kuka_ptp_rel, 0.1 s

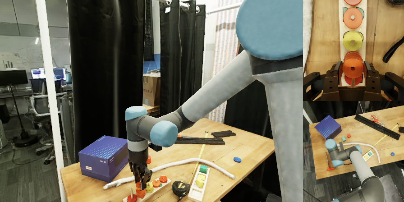R joints -179 -76 120 -134 -90 96, 483 144 73, -1 -1 -100, -100 9 0, 34. Camera 53 473 536, 71 -66 -25, -69 -73 -3

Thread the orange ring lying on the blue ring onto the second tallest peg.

PTP_REL {A1 0.04, A2 0.10, A3 -0.06, A4 -0.01, A5 0.00, A6 0.04}
GRIP(0.4)
